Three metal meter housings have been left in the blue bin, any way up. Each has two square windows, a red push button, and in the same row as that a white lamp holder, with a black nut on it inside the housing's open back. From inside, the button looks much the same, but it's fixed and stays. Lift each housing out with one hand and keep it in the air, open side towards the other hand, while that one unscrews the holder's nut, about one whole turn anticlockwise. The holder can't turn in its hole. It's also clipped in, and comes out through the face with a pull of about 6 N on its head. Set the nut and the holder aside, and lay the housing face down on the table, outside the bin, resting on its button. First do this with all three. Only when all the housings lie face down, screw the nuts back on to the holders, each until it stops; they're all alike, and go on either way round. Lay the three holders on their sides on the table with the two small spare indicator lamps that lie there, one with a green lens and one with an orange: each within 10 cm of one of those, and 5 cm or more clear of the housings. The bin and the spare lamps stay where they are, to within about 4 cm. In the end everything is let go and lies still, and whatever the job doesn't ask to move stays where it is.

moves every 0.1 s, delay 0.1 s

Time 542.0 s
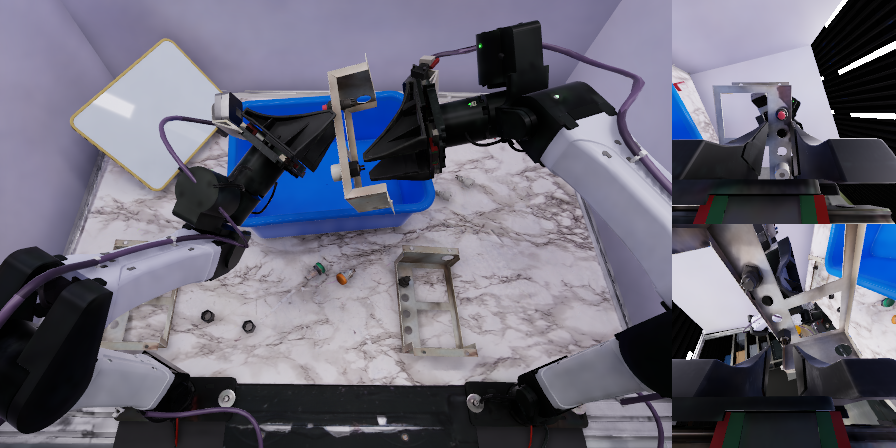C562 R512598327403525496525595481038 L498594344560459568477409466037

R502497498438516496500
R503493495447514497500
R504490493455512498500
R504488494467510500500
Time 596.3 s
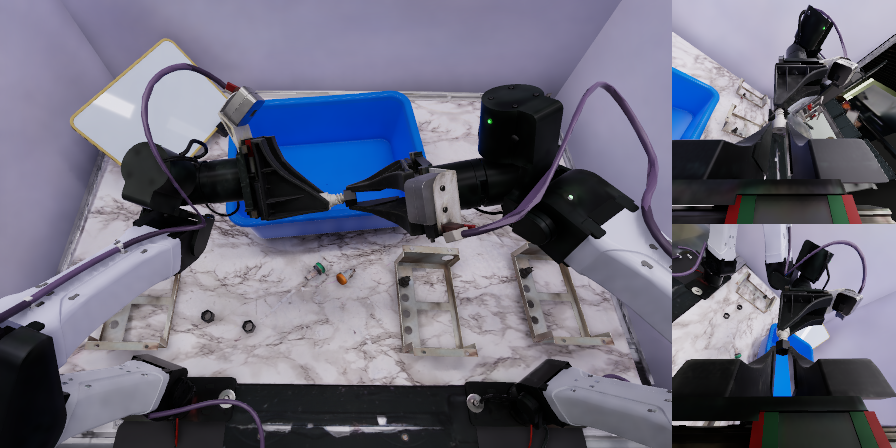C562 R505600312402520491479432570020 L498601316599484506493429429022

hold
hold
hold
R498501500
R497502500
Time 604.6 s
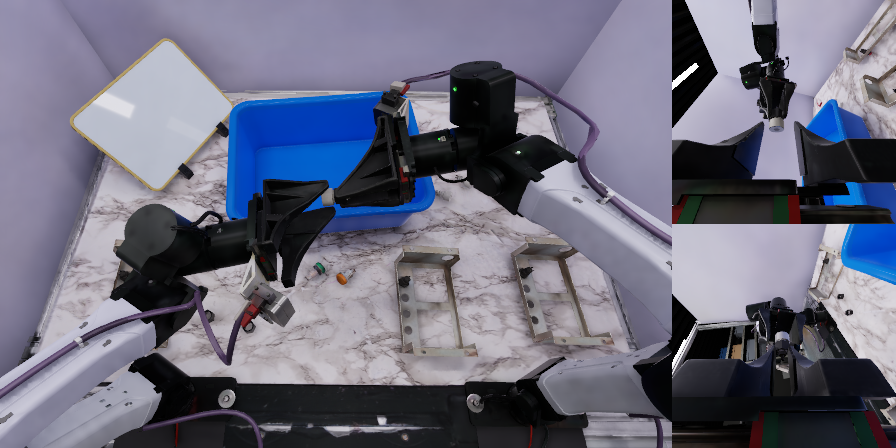C562 R502601317402518493518598504020 L500602312598485513517597482049

R500502499 L502498501
L502498501
hold
L501502500
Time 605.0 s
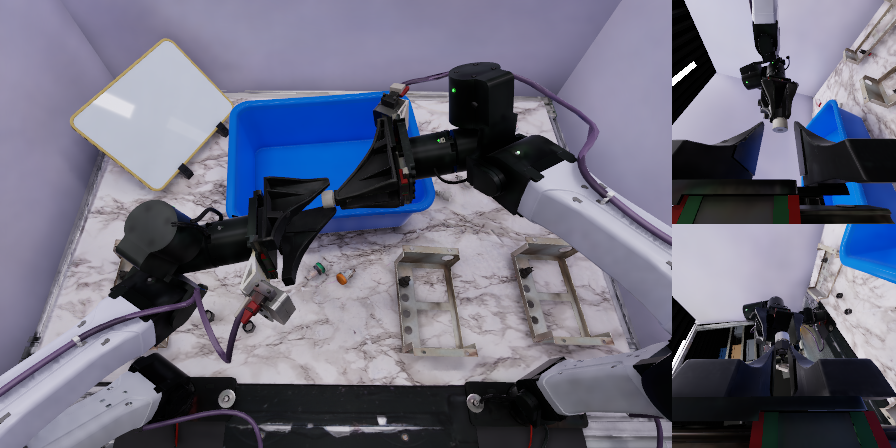C562 R502602317402519492519598504020 L500601312598485513517597480049

hold
hold
hold
hold
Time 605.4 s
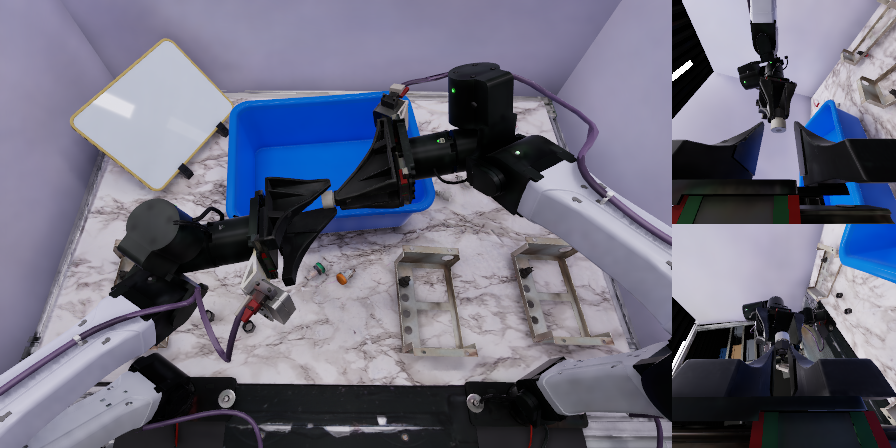C562 R502602317402519492519598504020 L500602312598486512517596479049

hold
L500498500501500499467
L501498500500500499467
L500498500500500499475
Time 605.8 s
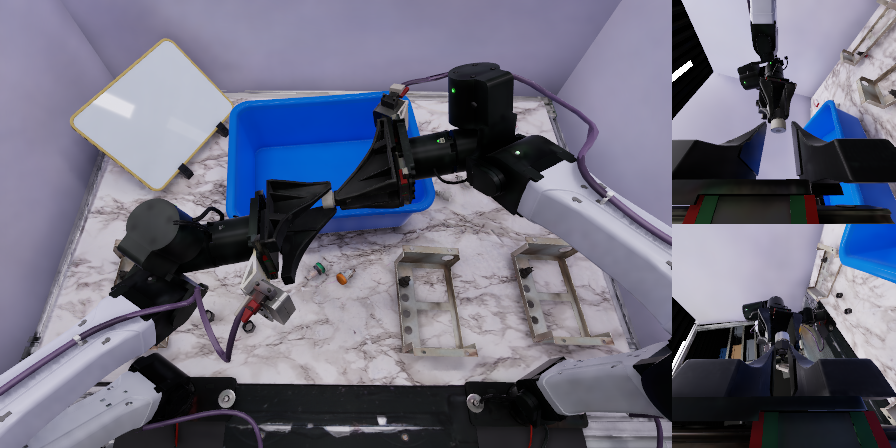C562 R502602317402519492519598504020 L500602312598486512517596479023

L500498500501500500494
L501498499501500500494
L500498500501500500494
R500499501489502499490 L500498500511498501504
R500499501478504497490 L500498500522496502500
R500500501464507496490 L500497499538494503500
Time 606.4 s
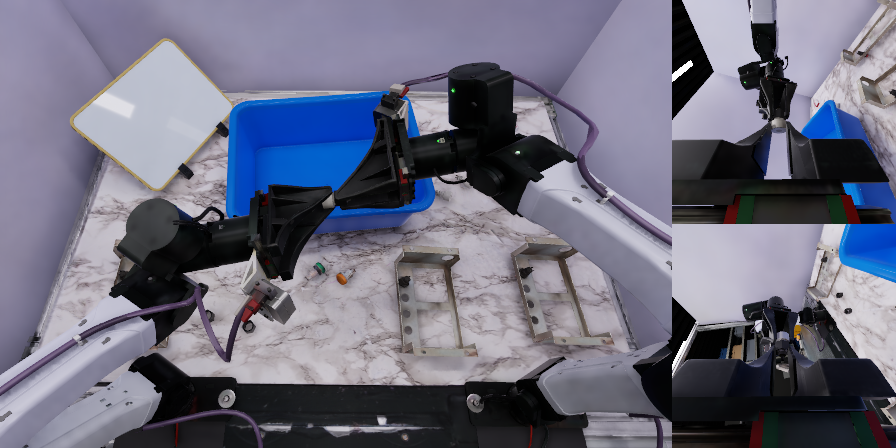C562 R502601317402519493519598500020 L500601312598485512517597482023

R500502501452509494490 L500497498550492504500
R501506499446510493490 L501502496554491505500
R502511497444510492490 L501508495553491506500
R503512496449509493490 L501510495546492506500
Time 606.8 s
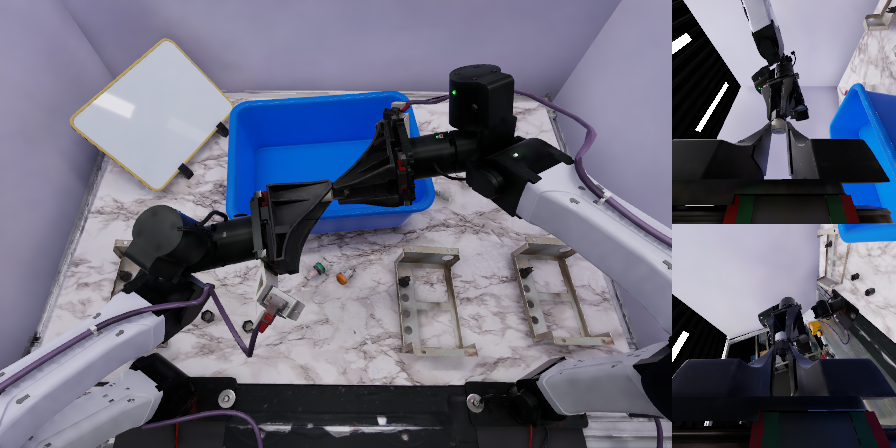C562 R501601318402519493520591462020 L500601314598482513514596524023

R503509495455508494490 L501508494542494505500
R503506495464506495490 L500505493534495504500
R503505495470505496490 L500505492529496504500
R503505494479503497490 L499505492520498503500
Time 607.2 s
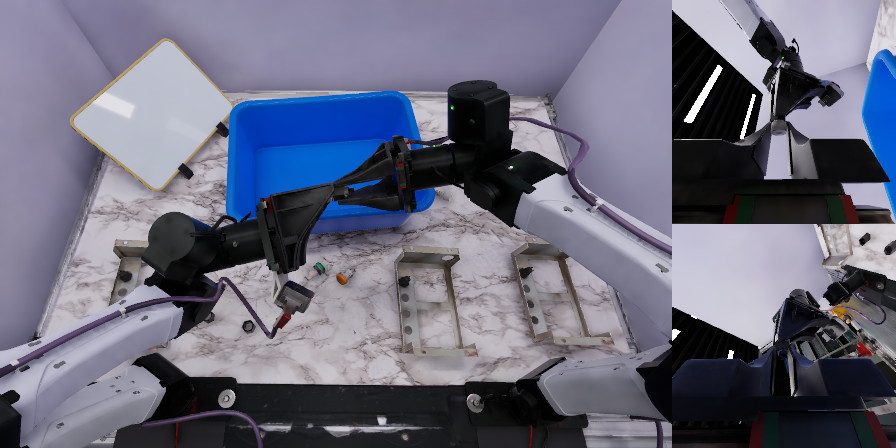C562 R502603318402519493519573435020 L501601315597480513510584553023

R503506494485502497490 L498506492514499503500
R502506495489502498490 L498507492509500502500
R502507495491502498490 L498508492507500502500
R502507495492502498490 L498508492506500502500
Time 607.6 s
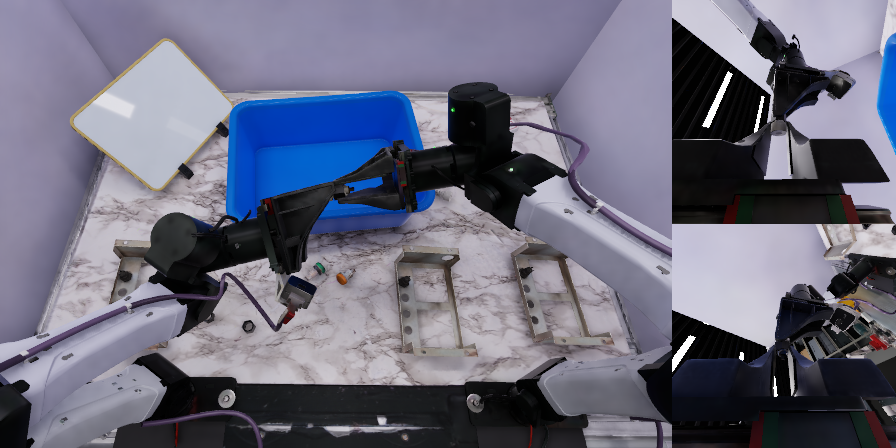C562 R502602318402518493518569430020 L501601315597480513509580559023

R503508495492502498490 L499509492505500502500
R503507497493502498490 L499508494504500502500
R503504500495501498490 L499504496503500501500
R502500502 L499501498
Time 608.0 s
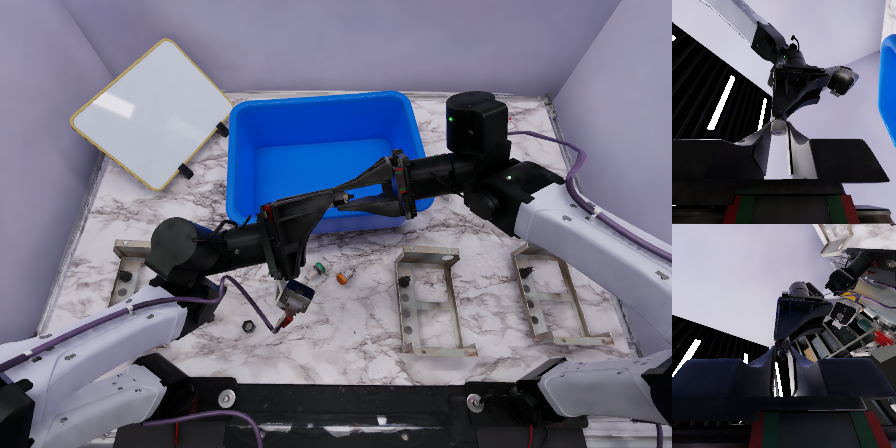C562 R502604316402519492519564425020 L501603313598481511508578562023

R502499503
R502499503
R502498503
R501498502
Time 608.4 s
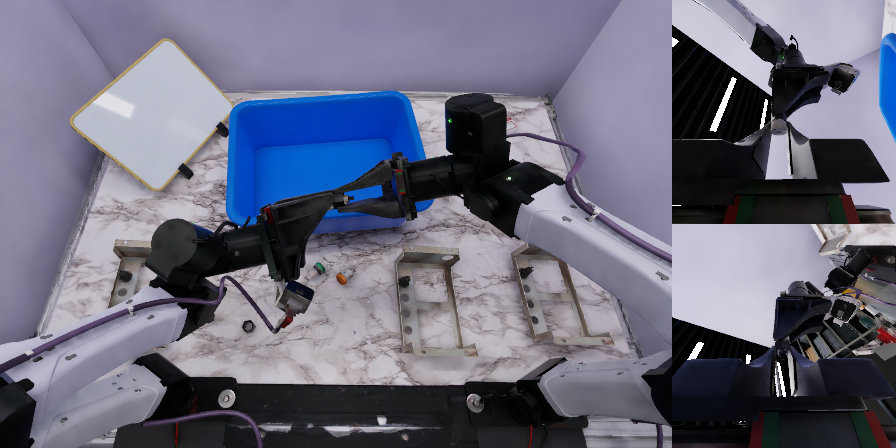C562 R502605316402520491520562424020 L501603312598481511508577563023

R501497502
R501497501
R500497502
R501497502
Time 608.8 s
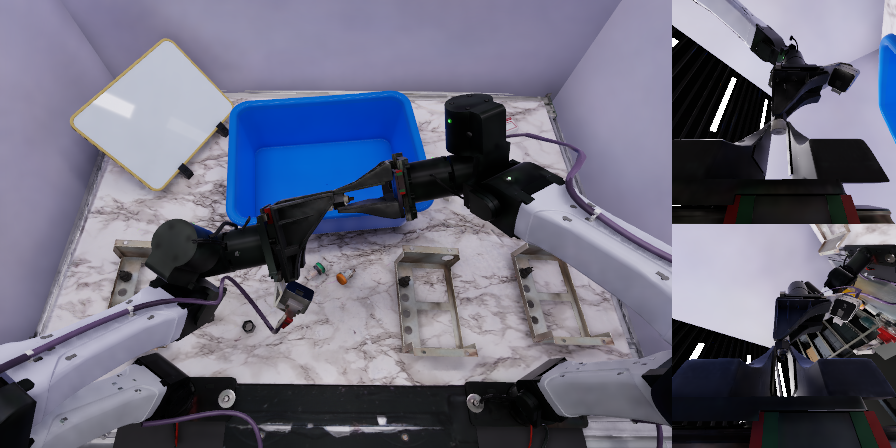C562 R502605316402520491520561424020 L501603312598481511508577563023

R500497502
R500497502503501501490
R500498502503501501490
R500498502503501501490
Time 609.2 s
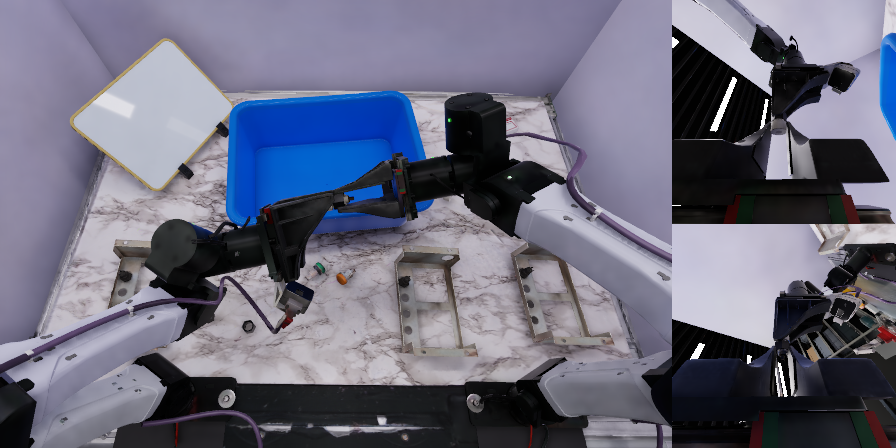C562 R502605316403520491520561423020 L501603312598481511508577564023

R500498501503500501523 L500499500500500500490
R500498501503500501523
R500498501502500501521
R499498497
R498499495 L500502502
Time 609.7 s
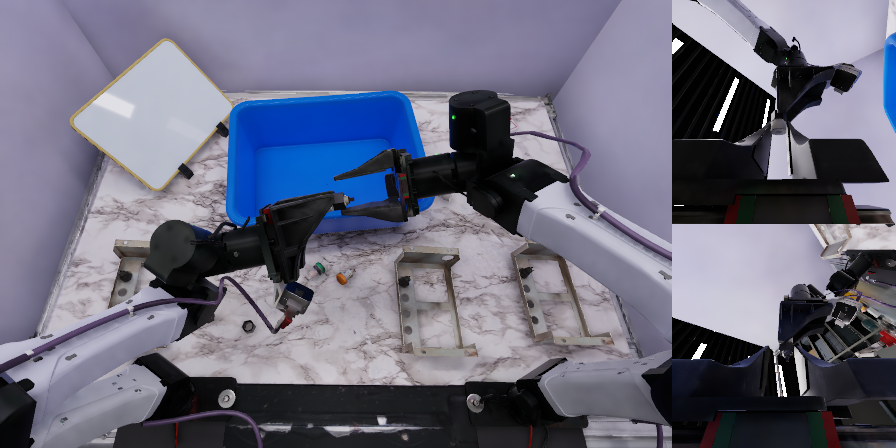C562 R503604318402521494518562424042 L501603312598480510509576565023

R499499495 L500502502
R499499495 L500502502
R499500496 L500502502
R499500496 L500502502
R503499496 L501503503
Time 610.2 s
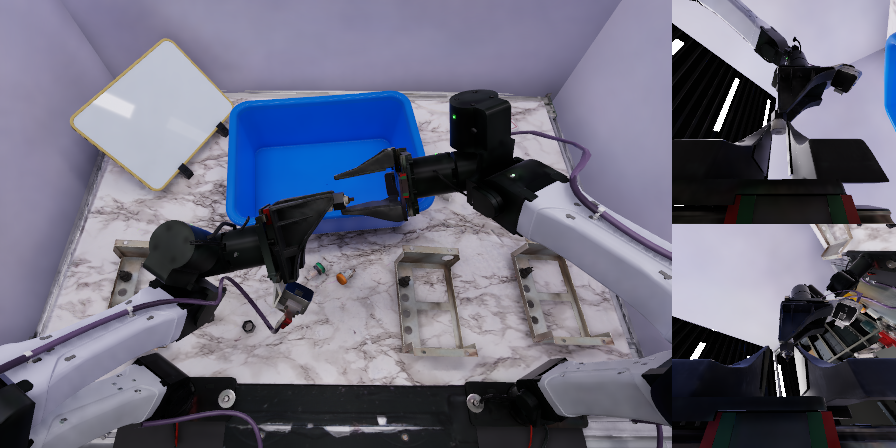C562 R503604318402520494518563424042 L501602311598480510509576565023

R507498497 L501502502
R523498499502498500500 L500501502
R539498502503499500500 L500501502
R552511514520500499500 L497517503487499506490
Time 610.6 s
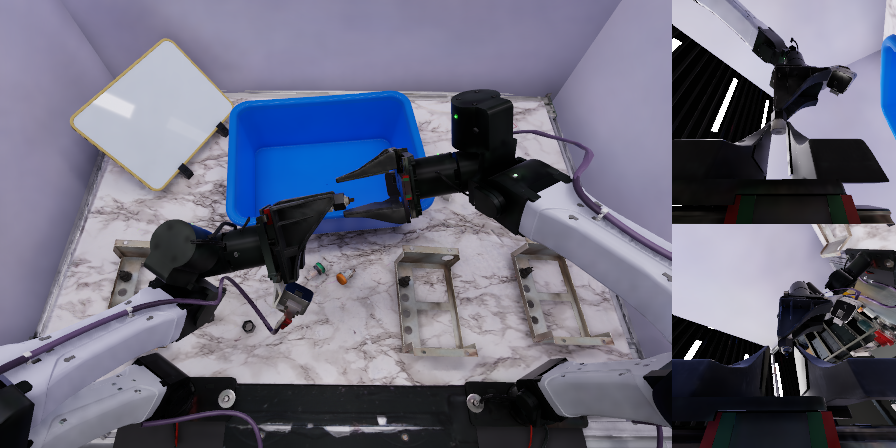C562 R506603317402520493518566427042 L501603312598481510508577563023

R556524523536501499500 L495533502475499512490
R553539528546500498500 L489549498461499518490
R551550531549500496500 L484561495451500522490
R550555535550500493500 L482568495444500523490
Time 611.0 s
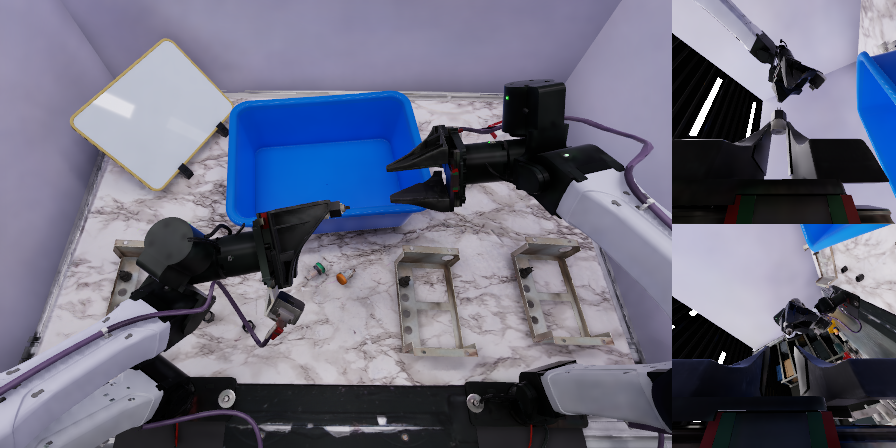C562 R524608327403522508517589458042 L498610311599495515498589546023

R551554537550500491500 L483567493441501521490
R552551538552500489500 L484563489439502518490
R553547540553500487500 L483560484438502514490
R553545541553500484500 L483557481436501510490
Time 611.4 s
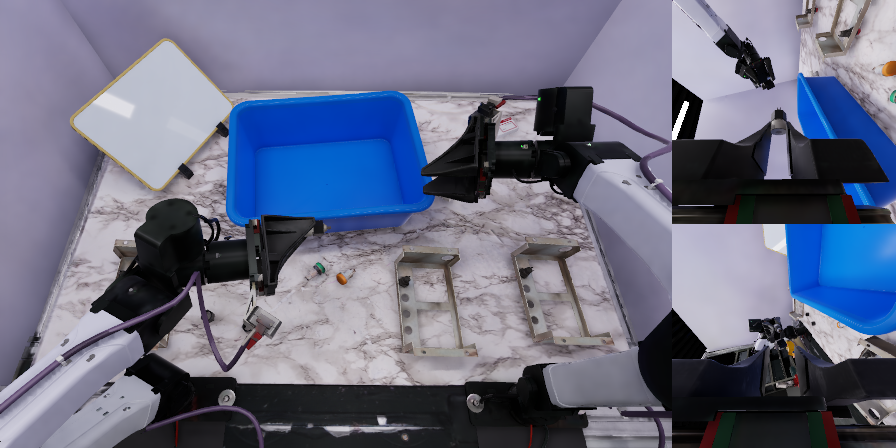C562 R540620338406525523527596505042 L491626312596523515477597496023

R554543543553500481500 L483555478435501507490
R554544546553500478500 L484552477433500502490
R555545549553501476500 L485548477433498499490
R554550549550501474500 L486545477433496494490
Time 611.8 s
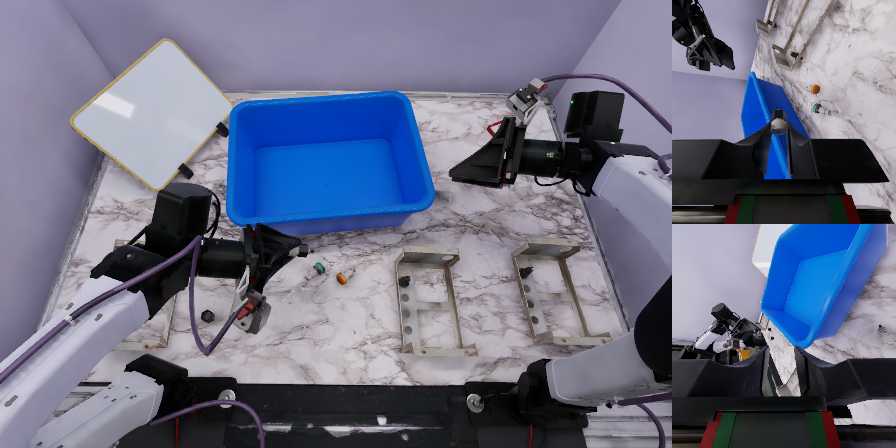C562 R556629349411527538544576548042 L484645311592540502469574440023

R553554548548502473500 L487540478434494491490
R550562542542502473500 L488537481437491488490
R548570537536502473500 L490534484440490486490
R541569529527503477500 L496527487456491486490
